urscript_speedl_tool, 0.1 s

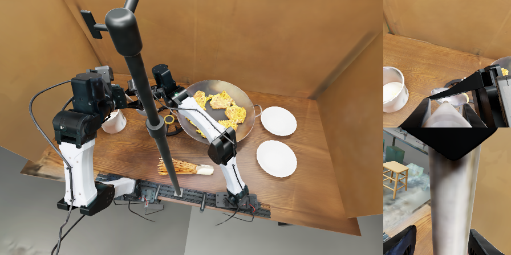R -265 560 457, -97 10 -24, -26 -33 91, 43. L -258 479 437, -2 48 88, 99 -12 9, 23. Camera 984, 0 86 51, 100 0 0

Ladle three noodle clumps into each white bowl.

speedl(in_tool([-0.004, 0.001, 0.000, 0.00, 0.00, 0.00]), a=5) # right
rq_move(148) # right
speedl(in_tool([0.000, 0.000, 0.000, 0.00, 0.00, 0.00]), a=5) # left
rq_move(255) # left
